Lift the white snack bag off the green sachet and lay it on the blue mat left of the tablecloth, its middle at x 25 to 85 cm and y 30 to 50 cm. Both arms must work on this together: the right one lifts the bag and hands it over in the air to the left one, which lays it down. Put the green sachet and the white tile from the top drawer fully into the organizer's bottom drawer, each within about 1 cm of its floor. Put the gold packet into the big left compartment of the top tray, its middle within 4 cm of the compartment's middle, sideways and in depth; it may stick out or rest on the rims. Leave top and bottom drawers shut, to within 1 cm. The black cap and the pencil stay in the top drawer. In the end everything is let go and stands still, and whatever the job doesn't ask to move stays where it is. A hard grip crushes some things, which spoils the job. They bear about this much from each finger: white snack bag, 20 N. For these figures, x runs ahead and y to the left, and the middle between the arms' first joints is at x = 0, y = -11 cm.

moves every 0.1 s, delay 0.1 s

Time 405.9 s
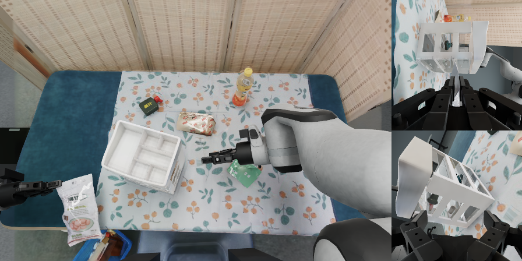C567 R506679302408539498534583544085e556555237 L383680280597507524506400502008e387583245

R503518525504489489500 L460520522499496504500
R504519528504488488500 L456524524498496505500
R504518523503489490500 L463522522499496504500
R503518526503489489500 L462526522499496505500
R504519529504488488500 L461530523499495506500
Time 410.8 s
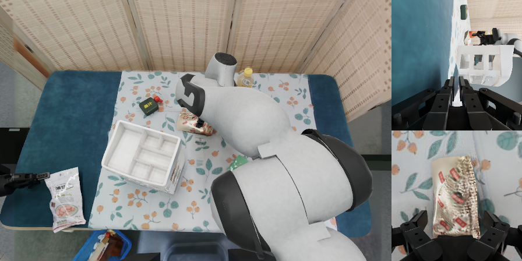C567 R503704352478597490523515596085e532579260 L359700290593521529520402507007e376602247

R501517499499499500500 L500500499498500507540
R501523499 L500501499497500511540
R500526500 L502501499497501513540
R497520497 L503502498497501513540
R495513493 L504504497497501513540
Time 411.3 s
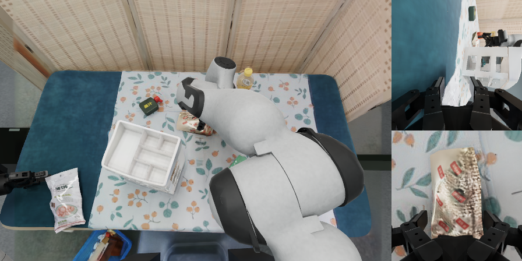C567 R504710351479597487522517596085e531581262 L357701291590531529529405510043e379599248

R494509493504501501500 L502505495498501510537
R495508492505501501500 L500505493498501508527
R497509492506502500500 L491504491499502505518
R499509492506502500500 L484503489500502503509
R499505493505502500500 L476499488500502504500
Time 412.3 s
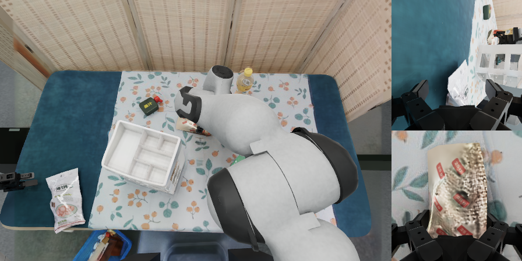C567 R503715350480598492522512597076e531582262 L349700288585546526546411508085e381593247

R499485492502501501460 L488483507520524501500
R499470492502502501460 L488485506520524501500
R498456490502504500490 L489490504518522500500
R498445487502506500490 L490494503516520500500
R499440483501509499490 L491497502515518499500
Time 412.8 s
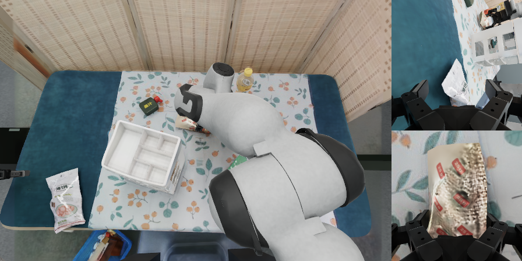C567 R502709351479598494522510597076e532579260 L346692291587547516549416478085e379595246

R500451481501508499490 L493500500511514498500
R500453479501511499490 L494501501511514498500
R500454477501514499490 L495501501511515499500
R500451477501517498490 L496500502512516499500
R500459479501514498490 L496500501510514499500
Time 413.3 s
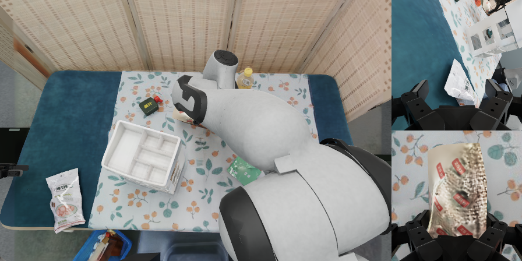C567 R501692350478598499532508594076e534570252 L345691294588547509547421460085e378597246

R500457479502515499490 L497500502510514499500
R500456479502517499490 L497501502511514499500
R501452479503519499490 L498501503512516499500
R501460481503515499490 L498501502510513499500
R493461479501513497490 L498502503510514499500
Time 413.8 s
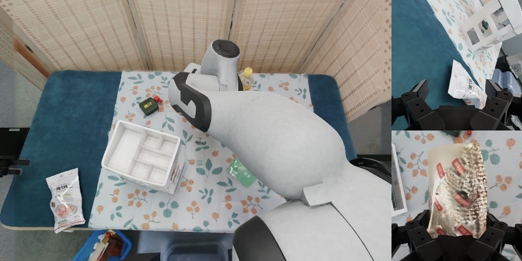C567 R500677348480598505548505587076e537562243 L345690296587549503542428444085e378598247

R485463477499512494490 L499503503511515499500
R478463475498511492490 L500503504512516499500
R473460475497511491490 L502504506513517500460
R472458477497511491490 L503505507513518500460
R473456480497512491490 L503506507513518500460
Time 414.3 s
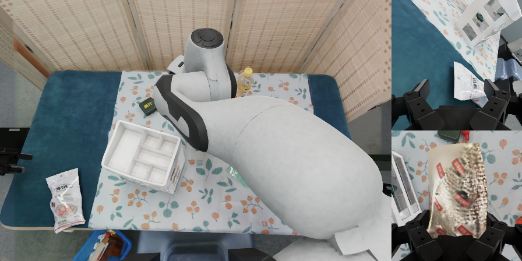C567 R493662342490599506559501581076e538557235 L347689300586551497534439428071e378600248

R474458481498513491490 L503507508513518501460
R474459482498514491490 L503508509514517501460
R473461481499515491490 L502509509514517501460
R470465479501518493490 L502510511515518502460
R467469476503521494490 L503510512516519503468
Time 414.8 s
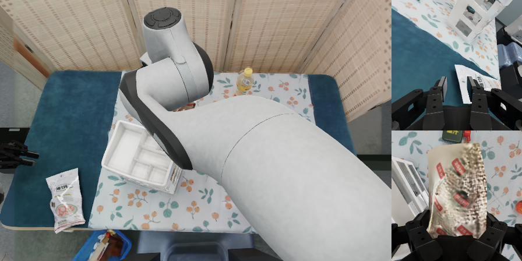C567 R483649337500600505569496573076e536555231 L350689304584553490522451416026e380600250

R473477478503518496490 L501510510514516503478
R474483476505520497490 L502509512515518503488
R474486474507522498490 L503508513517519503500
R473489472508525500490 L504507515519521503500
R471491469510526501490 L505506516520522503500
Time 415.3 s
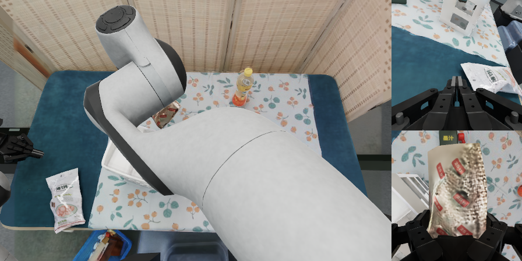C567 R471642330507599510585488551076e534555227 L353692309579560484504470405001e383600253

R473495467511526502490 L506505517520523504499
R475499467512525503490 L506504516520523504499
R475501467513525504490 L506504516520523504499
R476502467513525505490 L507504515520522503499
R476502467513525505490 L505503508515516502499
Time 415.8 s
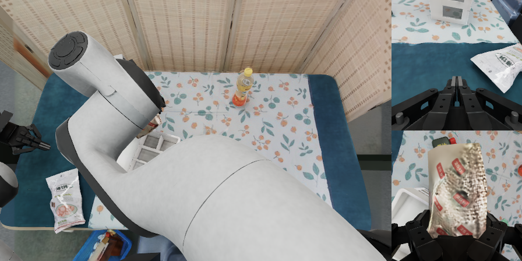C567 R461641322511597520596484524076e533554223 L356693317571568480482490402001e386599255

R476502468513524506490 L502503501509510501499
R475502468513524506490 L499502495505506500499
R475502468514524506490 L497502493503504499499
R475504469514524506490 L497502494502503499499
R477505470513522505490 L497501494
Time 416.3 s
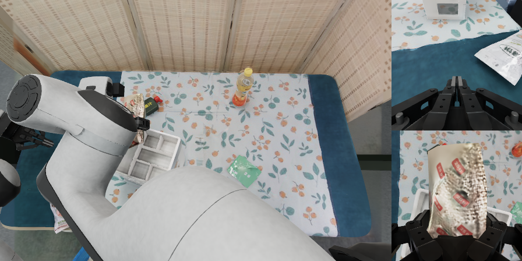C567 R451641312516593532598487489076e532553219 L357694319568571479472498404001e388597256

R483505476509517504490 L498501496
R490510482507513503490 L498500498
R495514487505510502490
R498516490504508502490
R498516490503506502490
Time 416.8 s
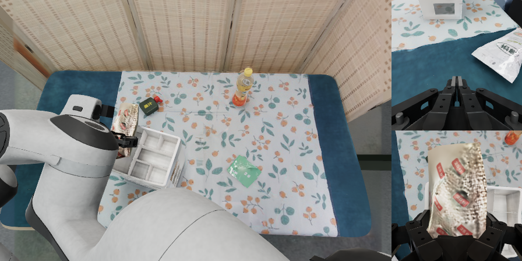C567 R446644306519591537596491472076e530554218 L357694318568570479470500404001e388597255

R496514490503504502490
R495513490503503502490
R494512490503503502490
R493513490503503503490
R494511491503502503490
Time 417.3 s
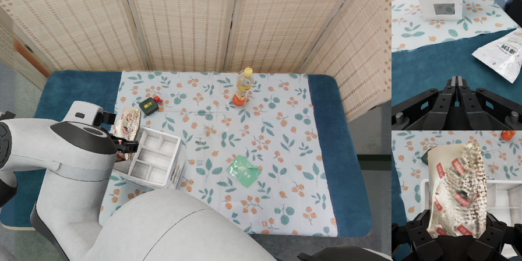C567 R446647305521591537594491468076e528554218 L357694318568570479470500405001e388597255

R495508492502502503490
R496506492502501503490
R496504493502500503490
R496503493502500503490
R496503493502500503490
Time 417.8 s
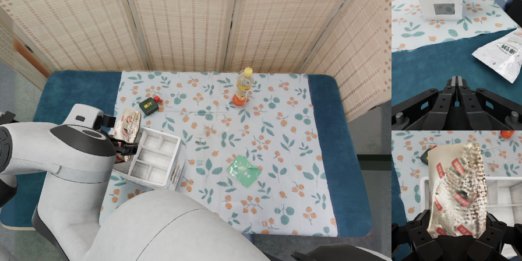C567 R445649305521590537594492467075e527555219 L357694318568570479470500405001e388597255

R498503493
R500502494
R502499496
R503497498
R503496499
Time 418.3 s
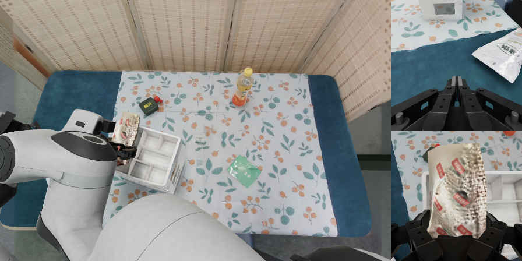C567 R444651303519590539594494466075e527555218 L357694318568570479470500405001e388597255

R502497500
hold
hold
R500502501
R500502501
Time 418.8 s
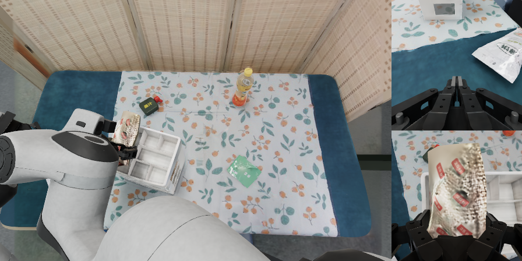C567 R445650303519590539594495466075e529554218 L357694318568570479470500404001e388597255

R499501501
R499501502
R499501502
R499501502
R499501502
R499501502
R498506501498499502490
R498512501497497504490
R498517500495496505490
R500521499493495506490
R501516498494497505490
R500510497495498503490
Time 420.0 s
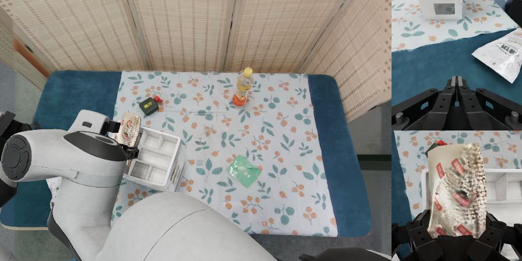C567 R444654304513592537595499469075e529554218 L357694318568570479470500404001e388597255

R500504496496498502514
R499503496496498501510
R500503496496498501510
R500503496497499501505
R500502497
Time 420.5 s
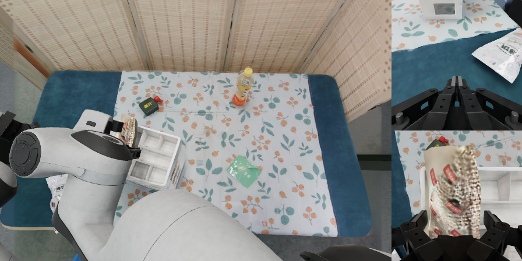C567 R444655304512593535595499470085e529554219 L357694318568570479470500404001e388597255

R500501497
R500500498
hold
hold
hold
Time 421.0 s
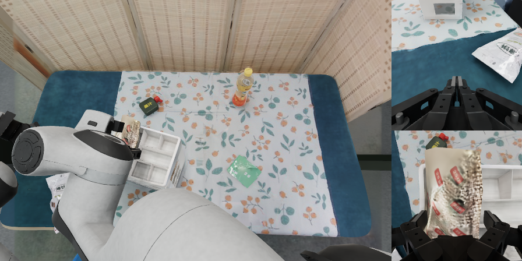C567 R444656303511593534596499471085e529554219 L357694318568570479470500404001e388597255

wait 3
R499489496
R498479492
R499469488
R502463485
R515471483494503505460
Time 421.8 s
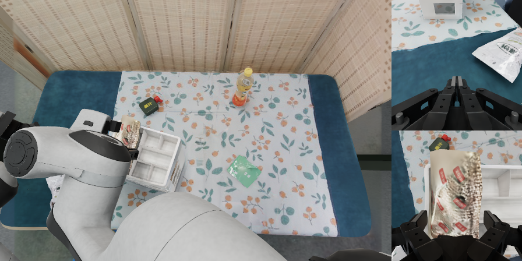C567 R443651301509593535596501472085e532553217 L357694318568570479470500404001e388597255

R528482482488505510460
R540492482484506514460
R548498483483506517460
R548500483483506519460
R547501481483506520460
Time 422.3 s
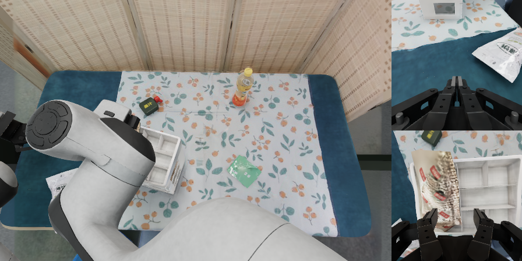C567 R454645296495599516592511463046e545549213 L357694318568570479470500404001e388597255

R545501479483506520460
R543501478483506520463
R542501478483506520471
R541500479484507520480
R541502479484507520489
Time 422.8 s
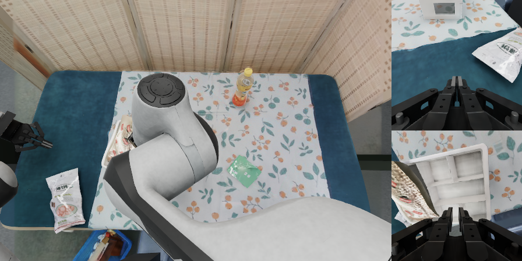C567 R470645291471595495584523451002e560547207 L357694318568570479470500404001e388597255

R540503479483508520500
R539507479483509519500 L514502499
R537510479482510519500 L528505498
R533515480483513517499 L541507497
R530520482483515516499 L550508496
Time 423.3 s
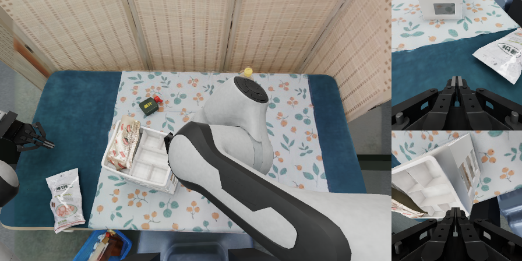C567 R483648288449585484571530436001e571547204 L359696318568570478470499405001e389596256

R525526486484517514499 L555505496
R521530489485519512499 L556502494
R516536495487521508499 L556501493502497500499
R513541499489523505499 L555501491502497500499
R510546502490524503499 L555501491502497500499
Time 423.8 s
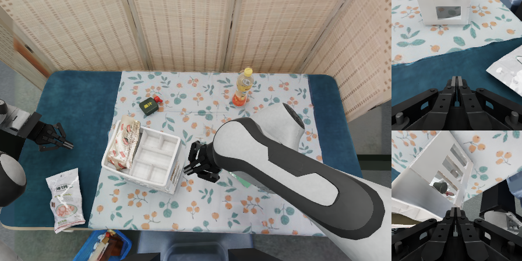C567 R494659285431571486543525414001e575548204 L377700319567570476468498405001e397590257

R508550505490524501499 L555501490502497500499
R506552506490524499499 L555502491502497500499
R505554508490524498499 L555502490502497500499
R504554509490524498499 L554502490502498500499
R505555510490524497499 L554502490
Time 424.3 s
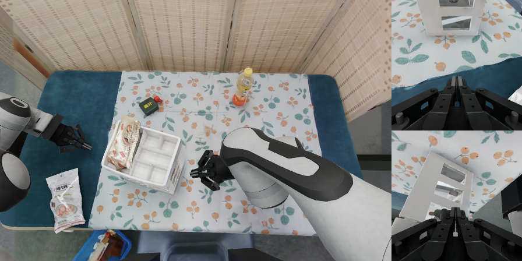C567 R497674286426568501514516402001e569548210 L393703319567570476469498405001e403584257

R506556511491523497499 L553503490
R507556512491523497499 L553503490502497500499
R500556514492521497499 L550503488502497500499
R493552516493518498499 L545502487502497500499
R487546518494514499499 L538500487
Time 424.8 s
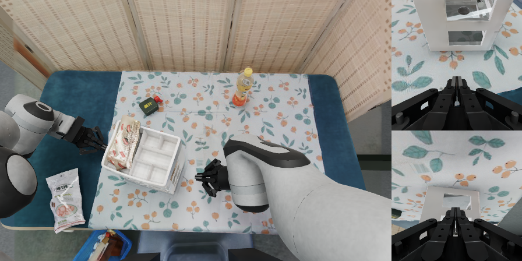C567 R501693287431570518477503403001e550550220 L411707318567570477469499405001e409579256

R480538519496507499499 L531499487
R476530519498503499499 L525497488
R475523518 L521497489
R475517516 L518497490
R477514514 L517497491
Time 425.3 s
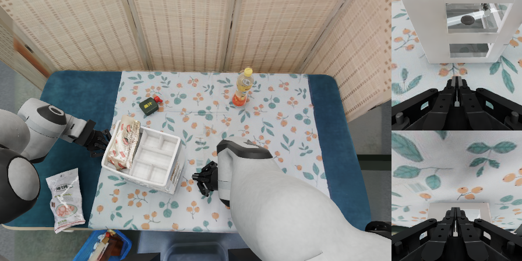C567 R497703290434572521469500405001e535554227 L419708316568570477469499405001e412577255

R479512513 L516497492
R481511512 L515497492
R481510511 L515497492
R481510510 L514497492
R482509509 L513496493
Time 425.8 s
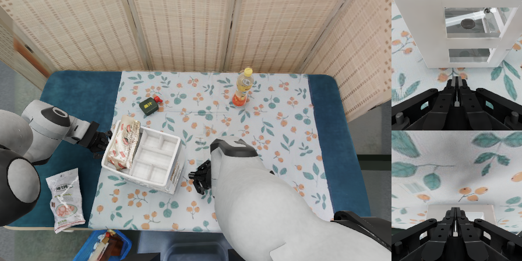C567 R494705292434572521469500405001e530557228 L421709315568570477469499405001e413576255

R484507509 L511496494
R486506508 L510495495
R487504508 L509495495
R487504507 L508495495
R487503507 L508496495
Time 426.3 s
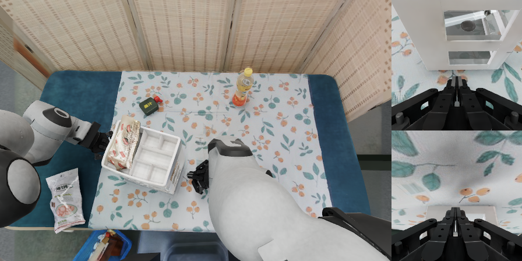C567 R492706292434572521470500405001e527558229 L422709315568570477469499405001e413576254

R489504506 L508496495
R493503504 L507496495
R498502503 L505497496
R501500502 L502498497
R502499501
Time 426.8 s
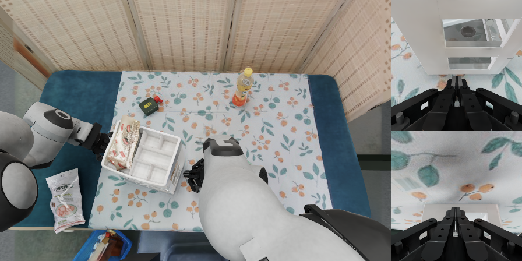C567 R489708294433571520471500404001e524560230 L424707313568571479471500404001e414574253

R502498500
R501498499
R500498498 L499502502
R500498498 L499502502
R500498498 L499502502
R500498498 L499502502
R500498498 L499502502
R500498498 L499502502
R500498498 L499502502
R490498501 L510502499
R480498504 L520502496500501500499
R478498505 L522502495
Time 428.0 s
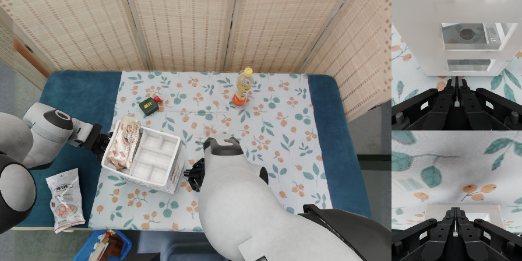C567 R489708294433571520471500404001e524560230 L425707313568571480471500404001e414573253

R480499506 L520502493
R486501503 L512500490
R492503501 L505499488
R493504490500502497499 L497497479
R489504480 L494496469
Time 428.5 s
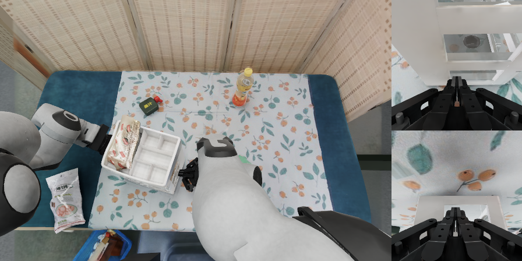C567 R483706294431570520471499404001e523560229 L430709313568571479470500405001e416573253

R487503471501499497499 L492495462
R486502467501496498499 L491494458
R490500476502496498499 L493494467
R494499486502497498499 L496493477
R510498492503499498499 L488493492
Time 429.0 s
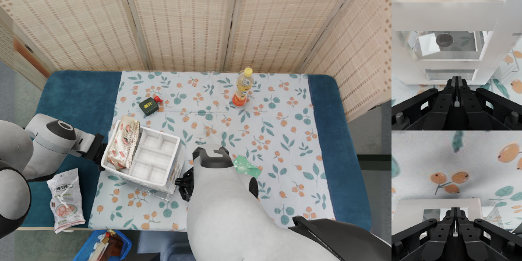C567 R480708285431570518471497404001e524559226 L427709303568570479472499404001e415570250

R525498494503501498499 L478493503
R529498490503499498499 L472494502
R530497488503497499499 L469494499
R516496477503490499499 L472496481499503499499
R503495467502484500499 L477497465498504498499
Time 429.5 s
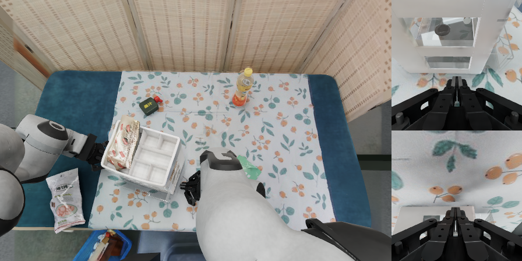C567 R486708281433572518472498404001e526557226 L420708304567572482473501404001e413570249

R496495467502483501499 L483497461498504498499
R486496470502487501499 L493496456498504498499
R480497473502492501499 L502493454498504499499
R473498484502494500499 L515490460498504500499
R470499495502496499499 L524490468499504500499
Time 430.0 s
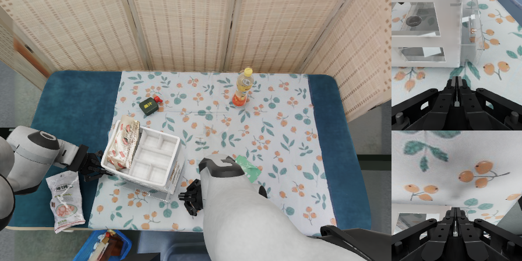C567 R483707270429570509485497401001e529556224 L416710293569570481473500404001e411568246

R476500503503498499499 L522490477500503501499
R482501509503499498499 L519492484501503502499
R489504503502500497499 L511493483
R493506496502500496499 L504494480
R491507482501500496499 L497494470
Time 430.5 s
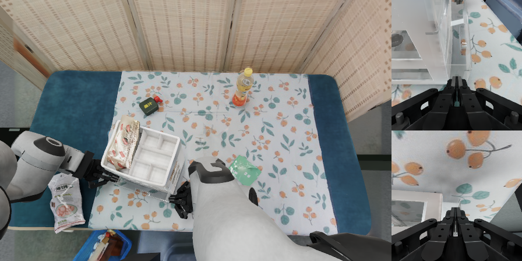C567 R476705269428568508487498401001e528556222 L422709288568570479471499404001e413565244

R488507470501500496499 L491495460
R485505460502499496499 L488494450
R483503454502498497499 L487494445
R483501453502497497499 L487494443
R484499455502497498499 L487493444
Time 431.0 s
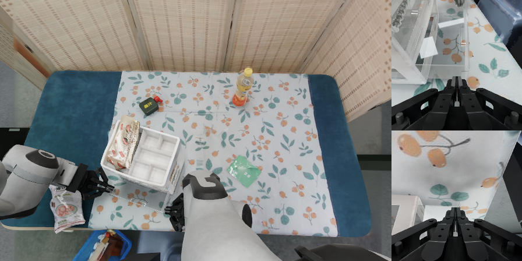C567 R471707256429570509485497401001e526555218 L417709275568570480472500404001e413562239

R490499468503497498499 L492493459
R496499482503498498499 L496493473500503501499
R513499489503498498499 L487493489500503501499
R528499490503499498499 L476493499500504500499
R540492487504494495499 L476487503500503500499
